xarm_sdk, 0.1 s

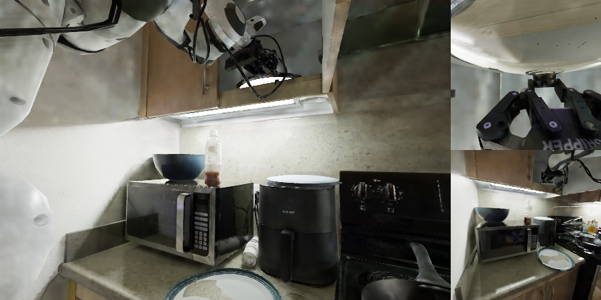R 786 -85 708, 84 -33 -44, 36 93 0, 40. Camera -30 -286 359, 90 43 7, 43 -90 1
arm.set_servo_cartesian([785.9, -84.8, 708.1, -179.9, 63.9, 158.8])
arm.set_gripper_position(382)

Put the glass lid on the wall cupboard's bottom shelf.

arm.set_servo_cartesian([785.9, -84.8, 708.1, -179.7, 63.9, 159.1])
arm.set_gripper_position(560)
